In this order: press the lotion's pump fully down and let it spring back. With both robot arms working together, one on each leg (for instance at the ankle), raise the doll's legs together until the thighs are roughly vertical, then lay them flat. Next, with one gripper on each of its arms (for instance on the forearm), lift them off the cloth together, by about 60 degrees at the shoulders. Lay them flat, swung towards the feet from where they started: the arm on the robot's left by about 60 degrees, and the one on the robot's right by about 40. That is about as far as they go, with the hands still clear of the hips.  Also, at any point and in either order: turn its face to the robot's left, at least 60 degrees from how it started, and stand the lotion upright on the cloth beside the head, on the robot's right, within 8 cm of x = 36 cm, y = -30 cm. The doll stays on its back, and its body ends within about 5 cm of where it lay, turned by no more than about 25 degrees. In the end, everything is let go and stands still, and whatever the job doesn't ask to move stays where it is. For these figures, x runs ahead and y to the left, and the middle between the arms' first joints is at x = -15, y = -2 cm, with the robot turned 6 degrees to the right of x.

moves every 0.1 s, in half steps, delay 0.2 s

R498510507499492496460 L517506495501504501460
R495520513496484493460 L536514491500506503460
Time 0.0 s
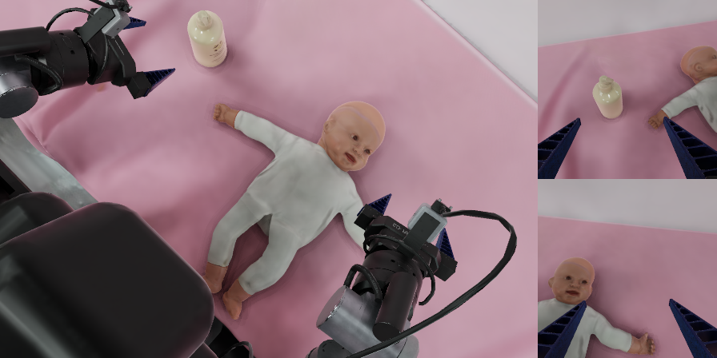C580 R564729278543561567584501446104e502722193 L454728351569558542553499415103e360701280

R492540518492474488460e537490446 L559522483500512503460
R494548525491466484460e551484435 L573528481501516504460
R491560525489462483460 L586534477501518507460
R489562529489460483460 L594534475501518507460
R489564529488460481475 L596534473503520506473
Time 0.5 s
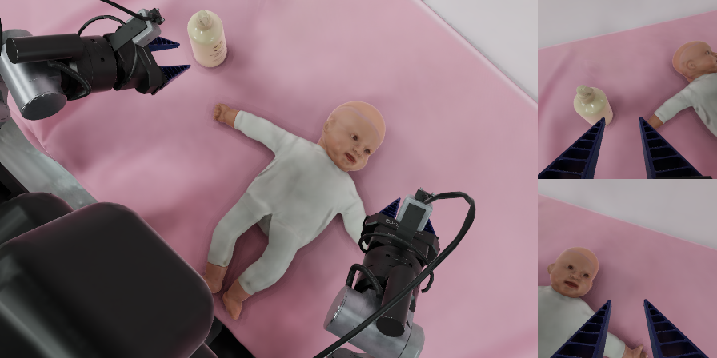C580 R563736283534560572593489466034e508720185 L466733348571560537545502411036e367706286

R492560532488460481492 L594536472503520506490
R491560534488458481500e551478496 L594538475501518507500
R492558532489458480500e552478503 L596536473501518507500
R491560531489460480500 L596536473501520507500
R492560532488460481500 L596536473501520507500
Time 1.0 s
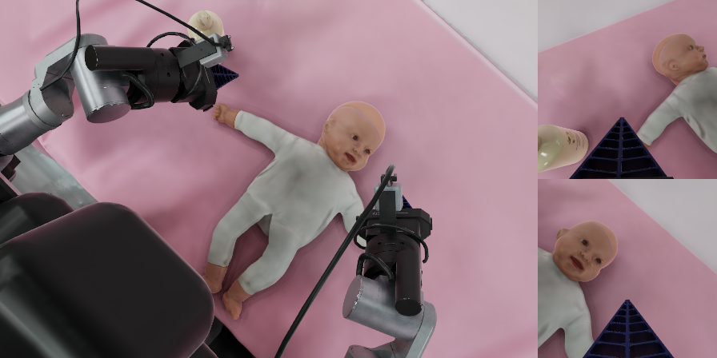C580 R560751291517563576595469505000e519715182 L490743341572564527529507405000e384713297

R492560532488458481500 L593536476501518507500
R495558532489458480500 L593536473503518506500
R495554527491464484500e559462530 L581532478501516504500
R496546523492472486500e559458530 L570528481501514504500
R500534514493478487500 L550520489501510504500
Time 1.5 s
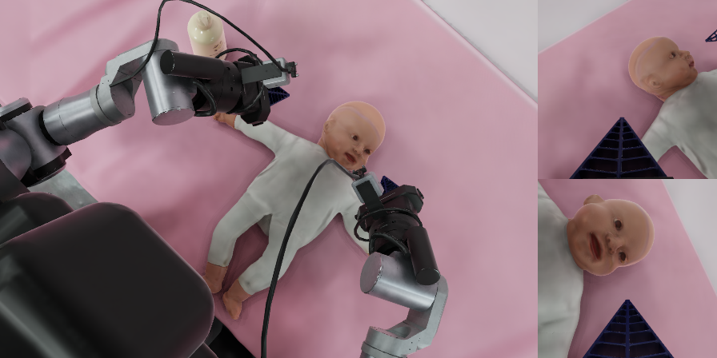C580 R558765300499568574579455542000e530710188 L513752335572568516512510401000e404715304

R495524510496484493500 L537512490500508503500
R503512503496492496500 L519506496
R501508499 L509502497
hold
hold
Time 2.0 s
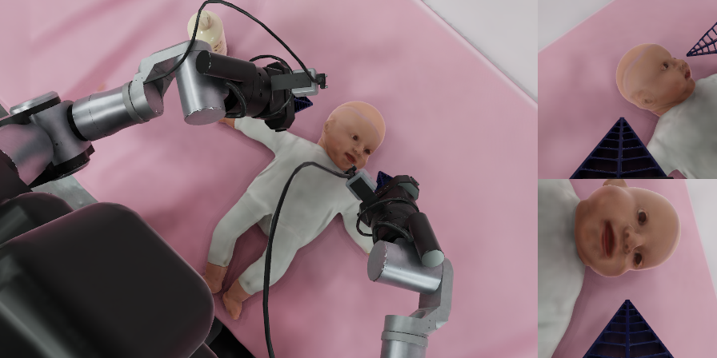C580 R558771303494571570569452554000e540702193 L523756333571570511505510401000e414714306

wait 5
R497508508 L507508502
R497516517 L517516503
R495528530 L528528504
R497538538 L538536505
R498536532 L532534505
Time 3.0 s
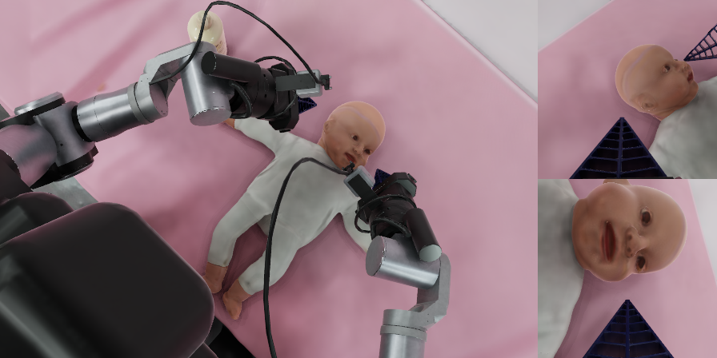C580 R557774305494571570569452555000e541701196 L526758333571569511505510401000e416714306

R502528523 L524528505
R491520520 L521518494
R481514521 L522512482
R478500521 L522510479e511496503
R484488518e512482513 L517514484e510494507
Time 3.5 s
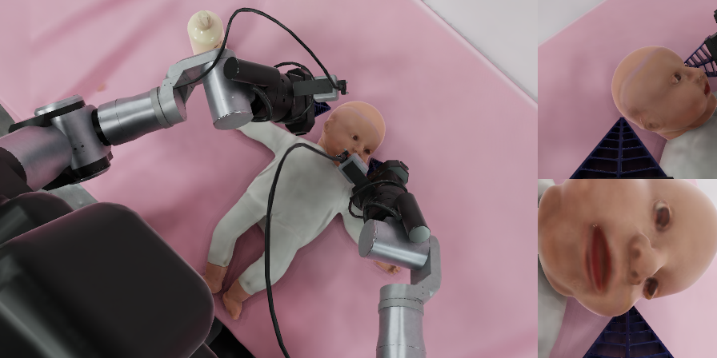C580 R555781312494571570569452555000e542699206 L533764333571570511505510401000e423714304

R487480515501502501500e520476509 L512510486
R481472521 L506510483501502501500
R482462519507502504500 L502506484503508503500
R484454521508506509500 L500502486503512503500e497490520
R487448524511510514500 L499506487506516503500
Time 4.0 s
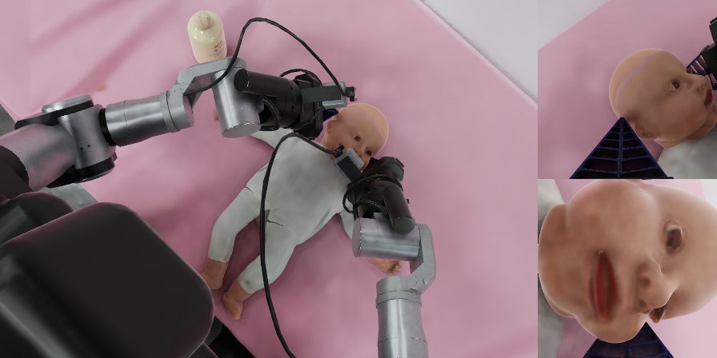C580 R554781312496574568571454554000e543696208 L537765332571569513505513401000e425713305

R487446524512514519500e510490488 L500512489510522502500
R487444524514518520500 L502518487513524502500
R485444525512518519500 L503520486513526502500
R481446526512518522500 L508522482513526502500
R479446528512518522500 L511522479513526502500
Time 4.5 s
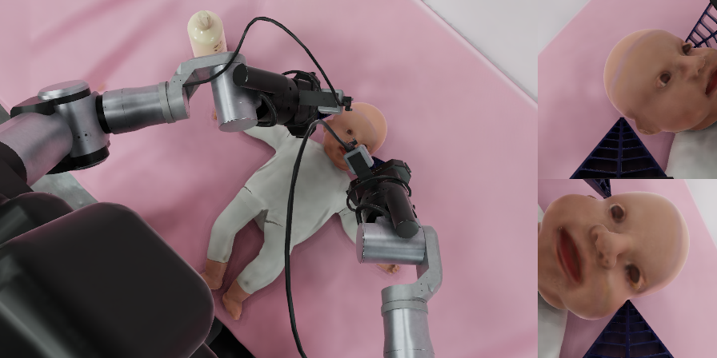C580 R555775311498572570583463541000e545695204 L535769333570571509488523403000e424710310

R477450528512518522500 L515520475511526500500
R475452529512518522500 L518516472511526498500
R472456529511516520500 L524512470511526498500
R469458529511516520500 L525510468510526499500
R468468525509512519500 L526502470507522496500
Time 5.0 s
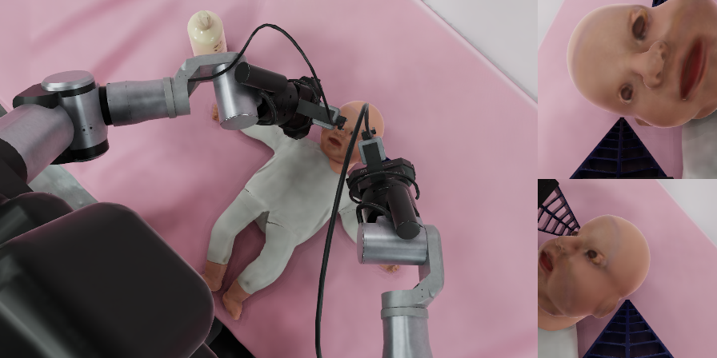C580 R555767313500568573595477522000e545696201 L534777333568573504467536413000e426708312

R471478519508508514500 L529494473506516495500
R481484509505504509500 L523496481502508493500
R490488501 L517500486499504493500e508486512
R502488490501496499500 L506504497496500493500e502484517
R512484483500494497500 L494506511496498496500
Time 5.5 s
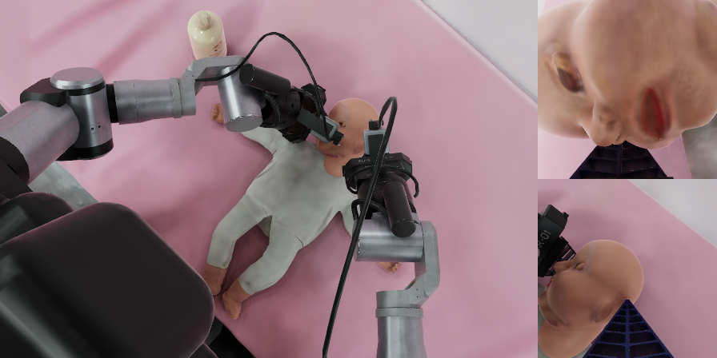C580 R552762316500565576598487511000e544698200 L535781330568574500456541420000e428706313

R518488481499492493500 L481502523494490500500
R523492481500490489500 L472498529493486501500
R512496489502492493500 L483496514494492500500
R506498497 L493500504
hold
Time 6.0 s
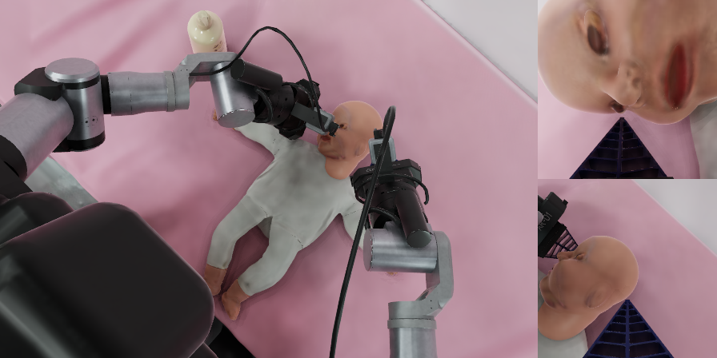C580 R555760312498565576597482518000e546695197 L533781333570572500461538416000e426704316

hold
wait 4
R499484487499502501500 L486480505500498500500
R498470477497504503500 L476460509499496499500
R494460456494510505500 L460434519496488496500
R492456439490514510500 L446422524493482496500
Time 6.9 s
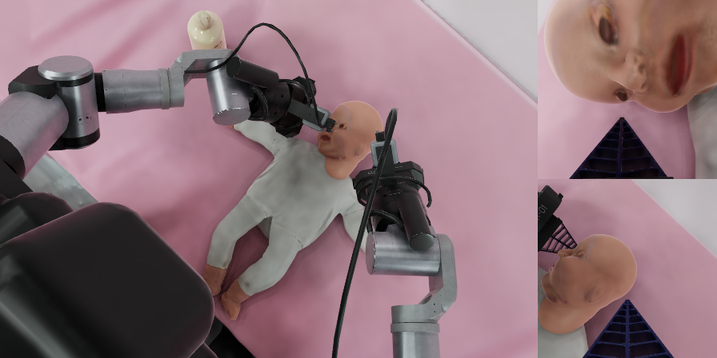C580 R556758310499566575597482517000e547693194 L531779334570572501463537415000e422704317

R492462422486518511500 L430418536490476493500
R494470412485524514500 L421420544488470490500
R493480405484526515500 L412428553486466491500
R494484404483526514500 L412432555486466491500
R494486404481524515500 L410432560486464491500
